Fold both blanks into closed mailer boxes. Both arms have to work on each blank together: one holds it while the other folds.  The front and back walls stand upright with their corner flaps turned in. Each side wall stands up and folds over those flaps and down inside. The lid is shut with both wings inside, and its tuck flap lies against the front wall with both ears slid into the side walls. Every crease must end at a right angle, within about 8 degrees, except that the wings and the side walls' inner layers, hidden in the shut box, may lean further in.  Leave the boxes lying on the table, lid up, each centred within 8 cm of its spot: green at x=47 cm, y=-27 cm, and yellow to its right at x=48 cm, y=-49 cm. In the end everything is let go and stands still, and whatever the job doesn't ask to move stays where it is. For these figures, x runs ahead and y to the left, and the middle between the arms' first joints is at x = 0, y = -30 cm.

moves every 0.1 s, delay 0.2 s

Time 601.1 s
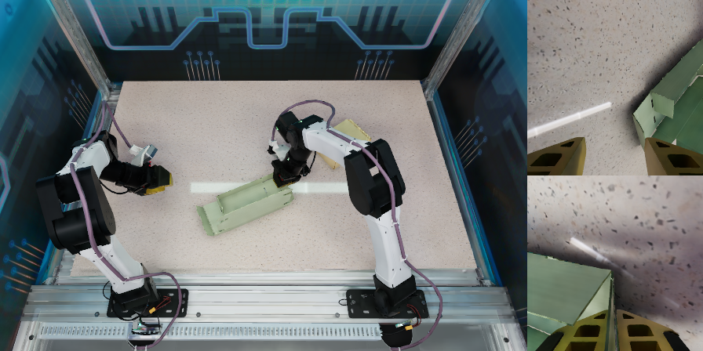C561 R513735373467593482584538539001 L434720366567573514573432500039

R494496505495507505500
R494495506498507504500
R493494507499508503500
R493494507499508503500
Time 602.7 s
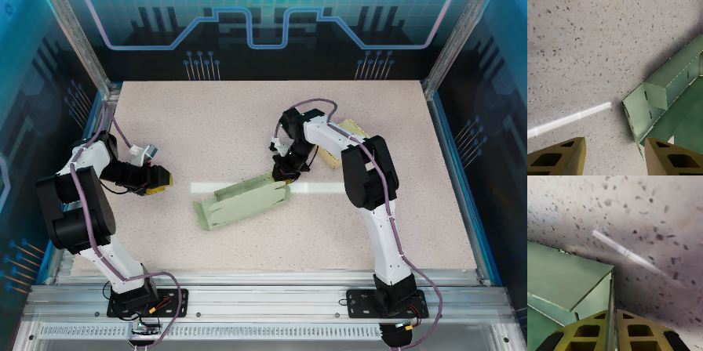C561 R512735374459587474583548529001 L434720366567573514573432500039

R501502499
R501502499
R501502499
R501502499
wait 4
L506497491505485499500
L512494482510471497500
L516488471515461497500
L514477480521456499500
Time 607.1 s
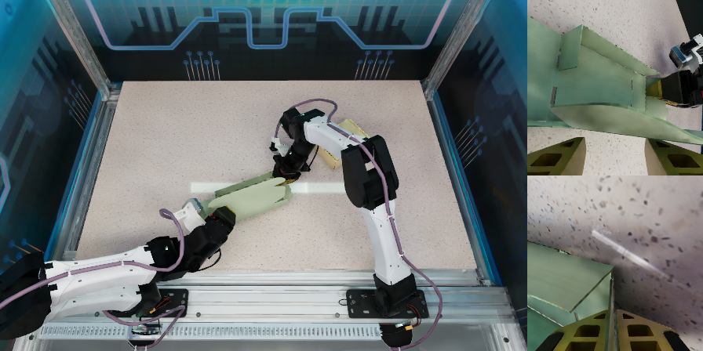C561 R512735375459587474583548530001 L475716342530552580557423529039

L497502500
L498503499
L498503499
L498503499
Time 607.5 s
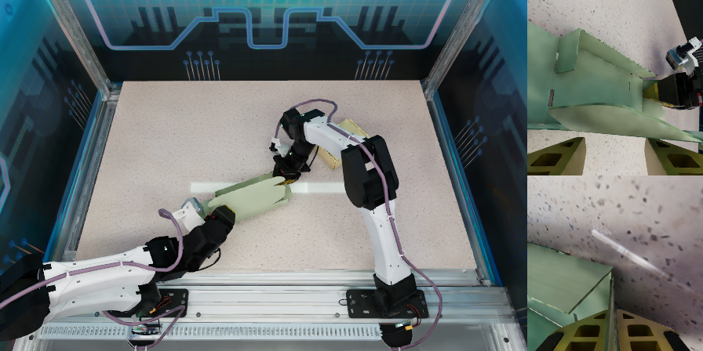C561 R512736374459587473583548530001 L475716342530552580556422529039

L499503499
L499503499
L499503499
L494505490499498503500
L489506481498497505500
L470505469498497505500
L451503462498497505500
L441506463497500505500
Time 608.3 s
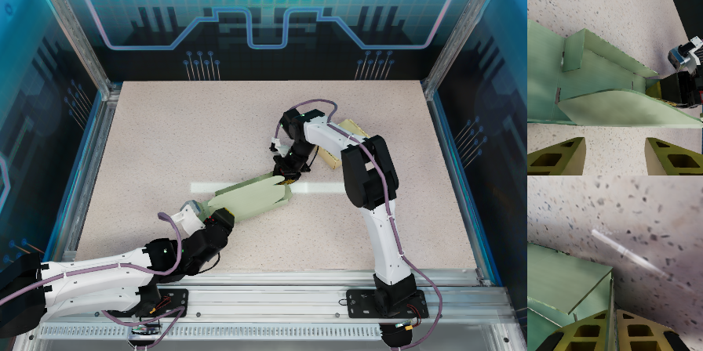C561 R512736374459587473583548530001 L474716338530552580558424528039

L437519466494503509500
L452527479484509511525
L469527489475516510525
L478523496468518508512
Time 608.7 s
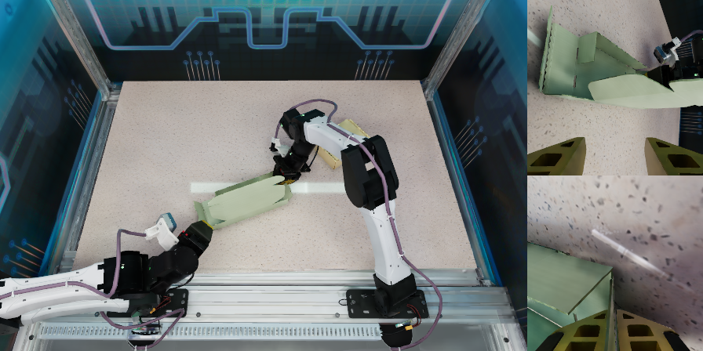C561 R512736374459587473583548530001 L461710328538548579551418526051

L494512491465526501500
L508503488464532493500
L510500491463531488500
L519498495466527480500
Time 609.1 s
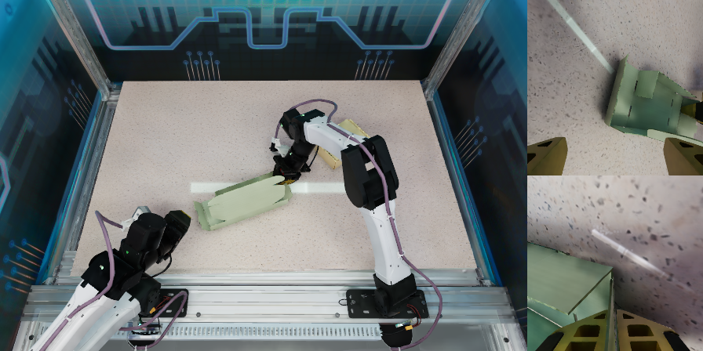C561 R512736374459587473583548530001 L444716334525575561556437554063

L529496498471523474500
L530494502473517472500
L526493505472510472500
L522492509472506473500
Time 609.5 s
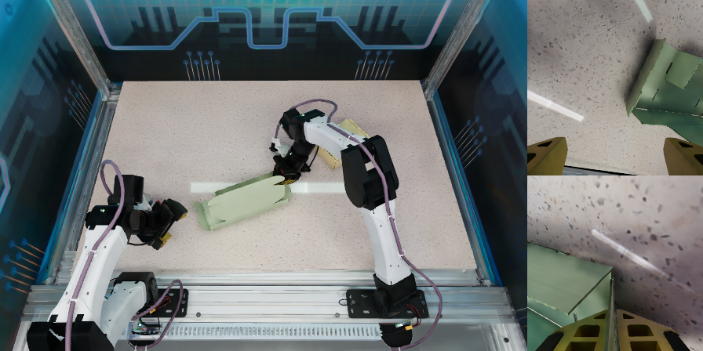C561 R512736374459587473583548530001 L445719336543587525558452566063

L521492510471503474500
L526495508479501479500
L533499505487499485500
L538501500492499488500
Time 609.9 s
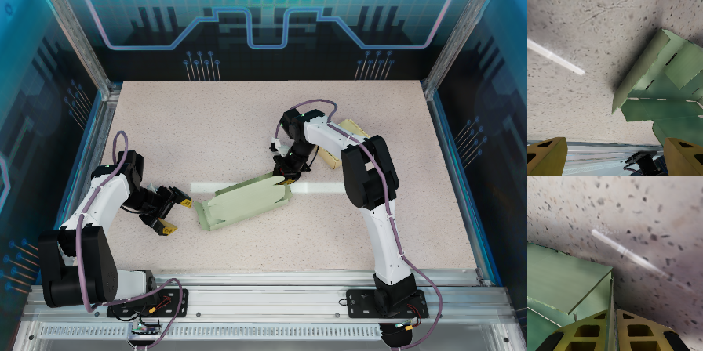C561 R512736374459587473583548530001 L447721342556583503554460575063

L541503503494498490500
L534509499493497491500
L529514492491497491500
L520512488489496492500
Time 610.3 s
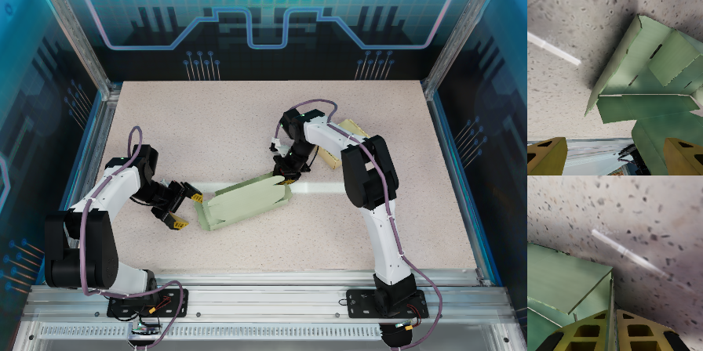C561 R512736374459587473583548530001 L455721345560580501554459573063

L515507488489497492500
L515503485491497492500
L517503479491498492500
L519503473491498492500
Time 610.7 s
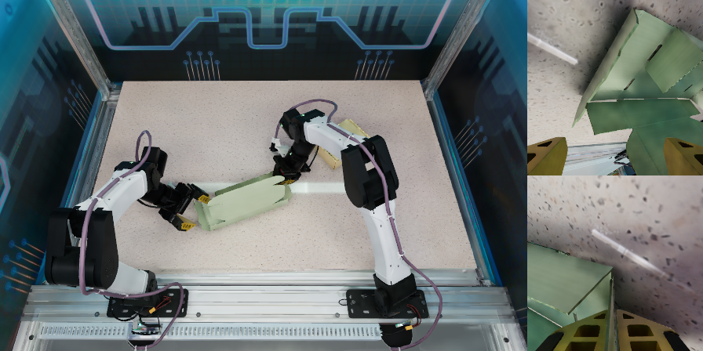C561 R512736374459587473583548529001 L458724345560580501552459575063

L519498472492498492500
L519495474494498492500
L518496474494499493500
L515497478493499493500
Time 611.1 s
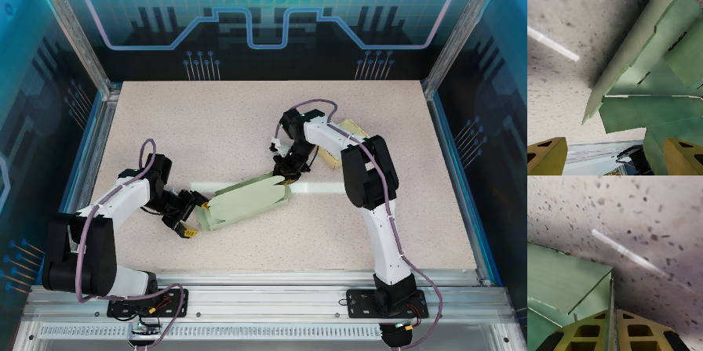C561 R512736374459587473583548529001 L461726340560580500552461576063

L512498483492499493500
L510498487492499493500
L510498487493499493500
L510498487493499493500
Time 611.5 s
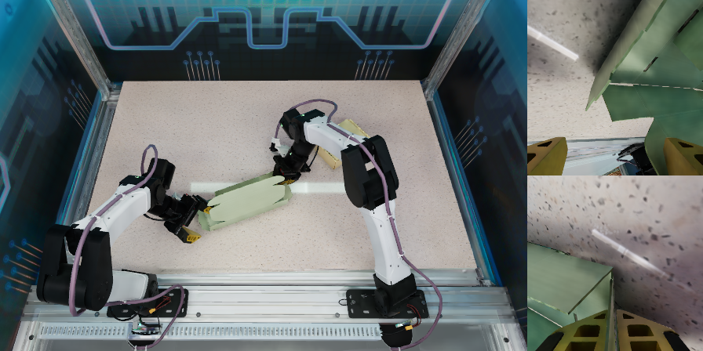C561 R512736374459587473583548529001 L462726337561579500552460576063

L510498487493499493500
L509497489494500494500
L507496493496500495500
L504497495497500497500
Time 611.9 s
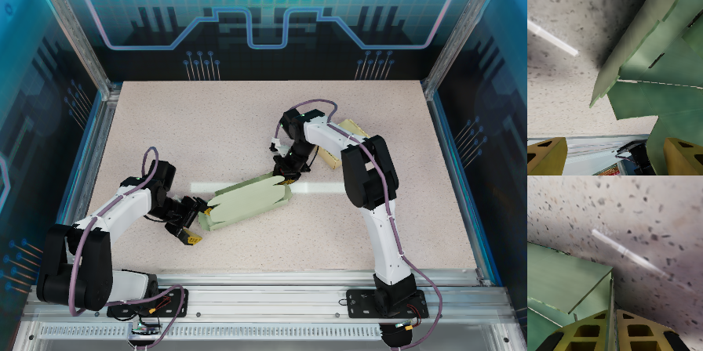C561 R512736374459587473583548529001 L463726336563578498550461577063

L502499496
L500500497
L500500497
L499501498
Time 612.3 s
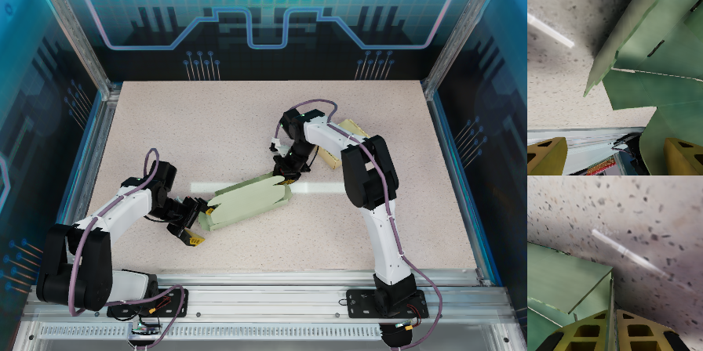C561 R512736374459587473583548529001 L465725335566575497549461578063

L499501498
L499501498
hold
hold
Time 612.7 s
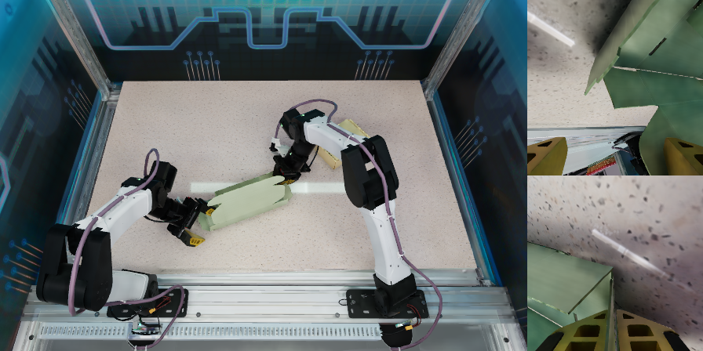C561 R512736374459587473583548529001 L465725334566575496549462578063

hold
hold
hold
L507505511496494505500
L514509522493488510500
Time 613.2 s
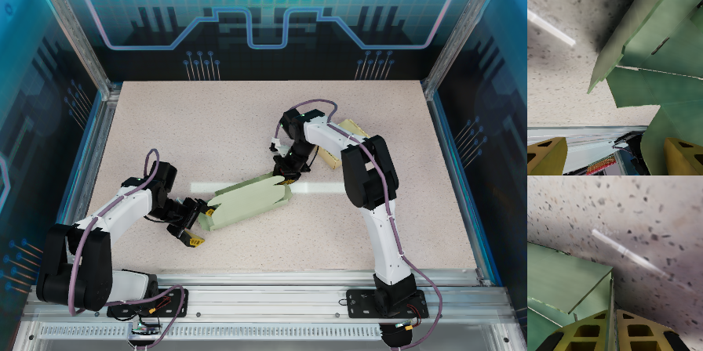C561 R512736374459587473583548529001 L465725334566575496549462579063

L517515527492487514500
L515516535494487516500
L509510532499490512500
L505504527503493507500
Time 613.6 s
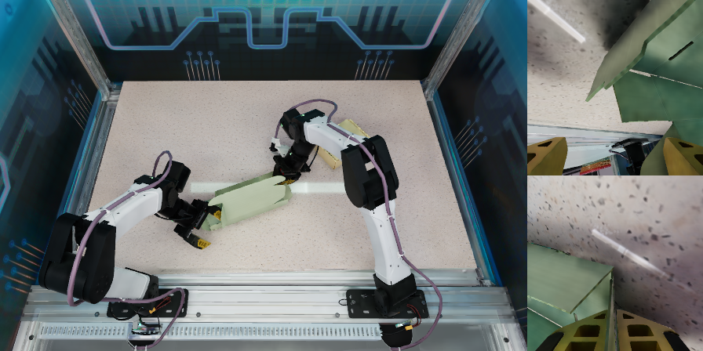C561 R512736374459587473583548530001 L470729334558581489547478585063

L502501521505496504500
L500500519505497503500
L498502521504498506500
L496503523502499509500
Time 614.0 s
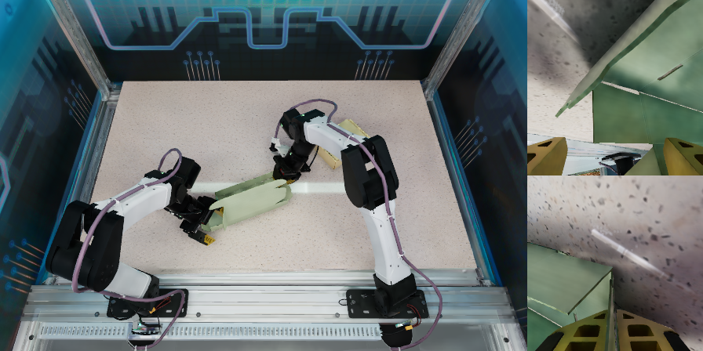C561 R513736374459587473583548530001 L471730336554584490544482588063

L496504524499507516500
L496506521495515522500
L496506520498521523500
L494507518502524521500
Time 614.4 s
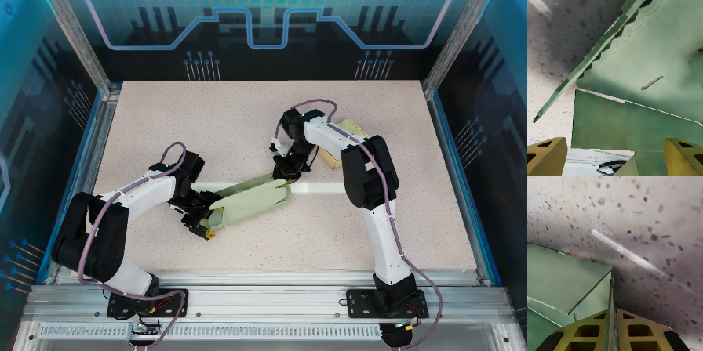C561 R512736374459587473583548530001 L471730341547587488548486587063

L492505515506528517500
L493504517510531514500
L498503517512532507500
L503502517513531501500
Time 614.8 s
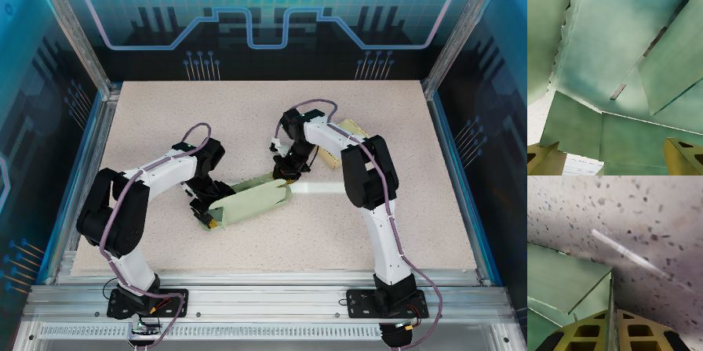C561 R512736374459587473583548530001 L473730346530594481568493573063

L506501515512529495500
L509500514511527491500
L507501514509519493500
L506502514507511495500
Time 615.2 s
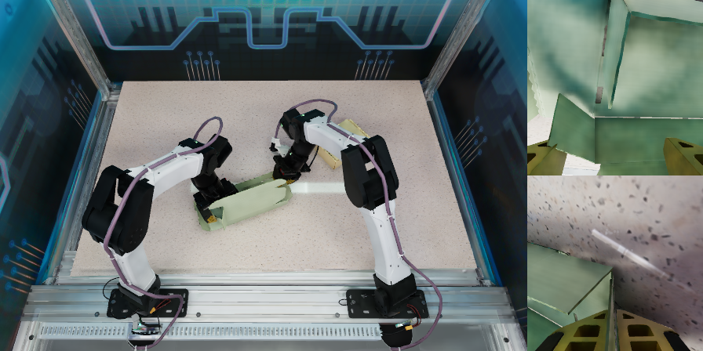C561 R512736374459587473583548530001 L474730348526595483586485548063

L505502513505505497500
L505502513504503498500
L504502512504502498500
L504502512504502498500
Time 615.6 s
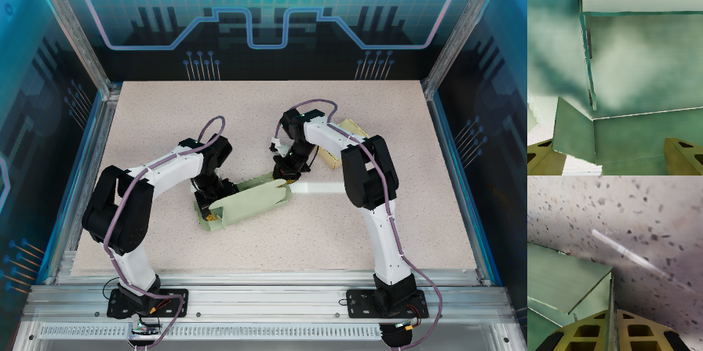C561 R512736374459587473583548530001 L475730348528595483589481541063

L504502512504502498500
L504502511503502498500
L503502509
L503501507
